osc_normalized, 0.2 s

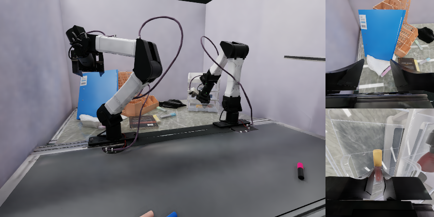R 339 -344 37, 50 11 -86, 79 -45 40, 23. L 229 390 280, 95 -7 -30, -7 -100 0, 86. Camera -677 316 307, 92 -31 -24, -32 -95 0

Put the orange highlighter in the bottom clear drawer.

[0.004, 0.001, 0.004, 0.002, -0.001, 0.003, 1.00, 0.000, 0.000, 0.000, 0.000, 0.000, 0.000, -1.00]
